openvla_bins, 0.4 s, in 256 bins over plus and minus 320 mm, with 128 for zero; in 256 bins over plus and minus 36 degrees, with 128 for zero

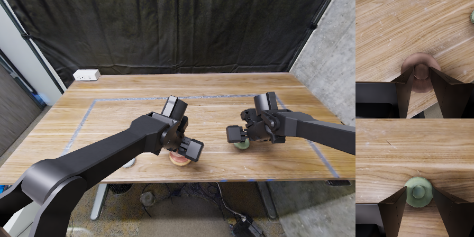R 271 72 613, -2 25 97, 100 -5 3, 42. L 5 93 547, 25 27 93, 89 33 -33, 23. Camera 547, -1 -69 -72

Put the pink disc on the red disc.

128 128 128 128 128 128 127 129 129 128 127 127 128 27
